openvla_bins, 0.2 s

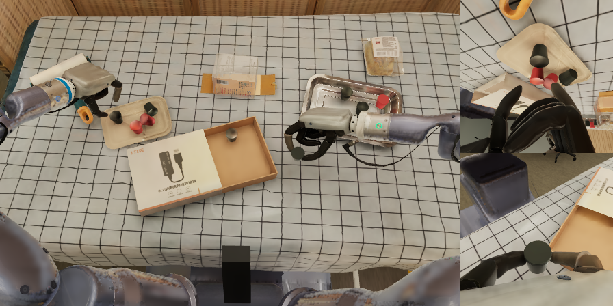R 155 4 832, -52 81 28, -76 -59 27, 24, tips -1 97 112, -16 120 140, -25 79 102, -36 79 79, -53 78 71. L -299 -116 916, 53 60 60, 42 -80 43, 39, tips 35 90 118, 61 123 134, 54 77 86, 61 79 67, 72 81 52. Camera 860, -2 -41 -91

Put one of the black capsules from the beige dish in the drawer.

91 132 127 127 128 128 0 128 128 128 128 128 128 128 128 128 128 128 128 128 128 128 128 135 146 128 126 129 119 128 128 128 128 128 128 128 128 128 128 128 128 128 128 128
